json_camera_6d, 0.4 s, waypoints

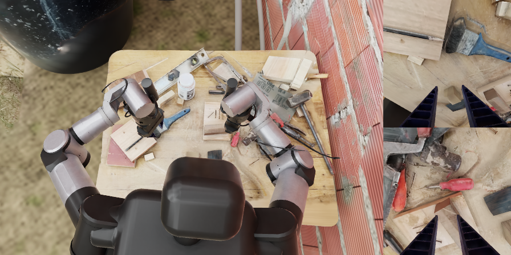R 166 -3 1280, 8 34 94, -42 87 -28, 32. L -135 15 1225, 11 37 92, 57 -79 25, 41. Camera 1302, 1 -30 -95
{"right": {"position": [0.166, -0.003, 1.280], "rotation": [0.906, 0.368, -0.210, -0.417, 0.866, -0.278], "gripper": 0.032}, "left": {"position": [-0.135, 0.015, 1.225], "rotation": [-0.816, -0.495, 0.297, 0.567, -0.786, 0.247], "gripper": 0.041}}

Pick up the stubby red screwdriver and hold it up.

{"right": {"position": [0.172, 0.017, 1.277], "rotation": [0.640, 0.714, -0.283, -0.768, 0.608, -0.202], "gripper": 0.033}, "left": {"position": [-0.135, 0.015, 1.226], "rotation": [-0.816, -0.496, 0.296, 0.567, -0.785, 0.248], "gripper": 0.042}}
